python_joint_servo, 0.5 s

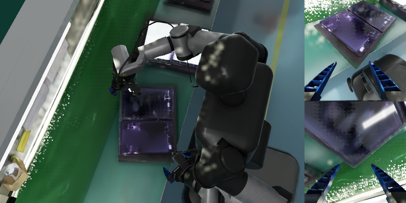R joints -60 -27 48 -58 129 -78 -26, 475 -150 58, 7 0 -100, 47 88 3, 102. L joints 60 19 -17 -130 -133 -26 -33, 128 131 58, 59 -40 -70, -50 -86 7, 102. Camera 128 462 1561, 11 -36 -93, -95 -30 0
right.servo_j([-1.054, -0.478, 0.834, -1.005, 2.247, -1.362, -0.460])
right.gripper.move(0.102)
left.servo_j([1.044, 0.325, -0.294, -2.274, -2.317, -0.462, -0.572])
left.gripper.move(0.102)

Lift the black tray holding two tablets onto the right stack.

right.servo_j([-1.096, -0.424, 0.897, -0.859, 2.226, -1.295, -0.490])
left.servo_j([0.974, 0.331, -0.326, -2.199, -2.330, -0.438, -0.600])
